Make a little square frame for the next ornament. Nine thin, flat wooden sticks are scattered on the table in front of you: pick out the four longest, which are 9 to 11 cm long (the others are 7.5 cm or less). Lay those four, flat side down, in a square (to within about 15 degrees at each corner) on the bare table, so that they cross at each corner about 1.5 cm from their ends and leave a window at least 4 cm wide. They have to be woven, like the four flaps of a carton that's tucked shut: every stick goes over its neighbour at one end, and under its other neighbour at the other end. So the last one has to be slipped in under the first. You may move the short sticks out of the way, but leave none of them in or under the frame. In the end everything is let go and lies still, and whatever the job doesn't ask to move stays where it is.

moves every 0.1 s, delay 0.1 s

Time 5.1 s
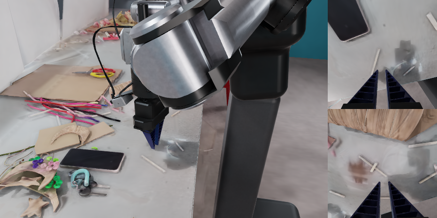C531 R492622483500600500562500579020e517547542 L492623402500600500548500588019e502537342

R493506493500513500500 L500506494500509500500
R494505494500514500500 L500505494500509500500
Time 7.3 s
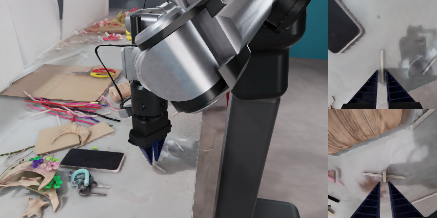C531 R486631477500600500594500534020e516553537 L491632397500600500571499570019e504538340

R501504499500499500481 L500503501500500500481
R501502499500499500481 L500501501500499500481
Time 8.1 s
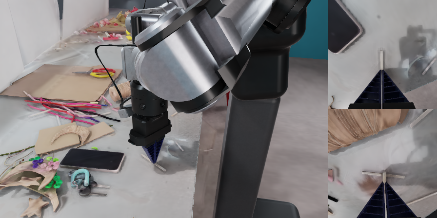C531 R486630477500600500594500535005e516552537 L492630397501600500571499571004e504537340

R498486501 L499487500
R498495501 L499496500
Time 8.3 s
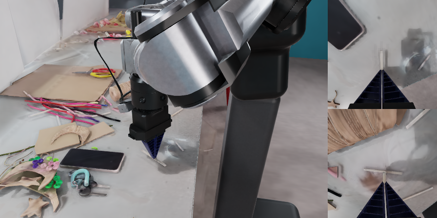C531 R486626477500600500594500535005e515551537 L492627397501600500571499571004e504535340

hold
hold
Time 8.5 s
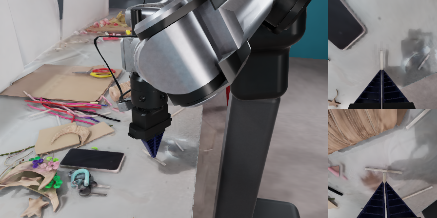C531 R486626477500600500594500535005e515550538 L491626397500600500571500571004e504534340

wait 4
R496501512
R493503522
R492504524
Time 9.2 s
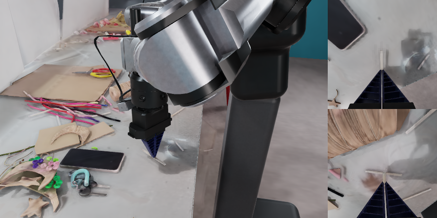C531 R485626480500600500594500535005e516550539 L491626397500600500571499571004e504534340

R496503514
R497505510
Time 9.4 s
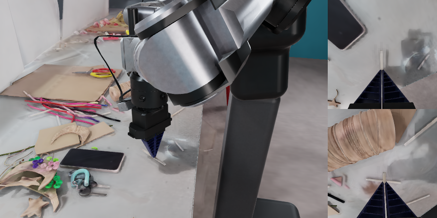C531 R483626485500600500594500535005e518549542 L491626397500600500571499571004e504534340

R498507509
R497508510
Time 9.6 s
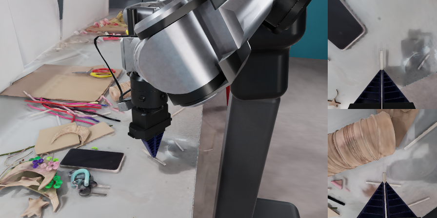C531 R483627486500600500594500535005e518549543 L491626397500600500571499571004e504534340

R498507507
R499505506
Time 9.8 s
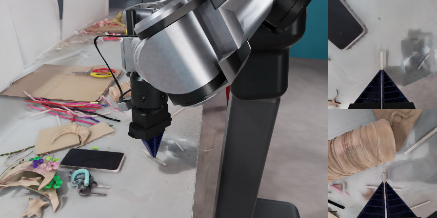C531 R482629488500600500594500535005e519549543 L491626397500600500571499571004e504534340

R500506504
R500508502
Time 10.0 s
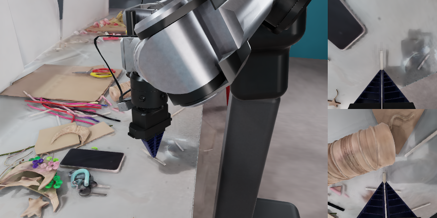C531 R482629489500600500594500535005e519549544 L491626397500600500571499571004e504534340

R500507500
R501505499
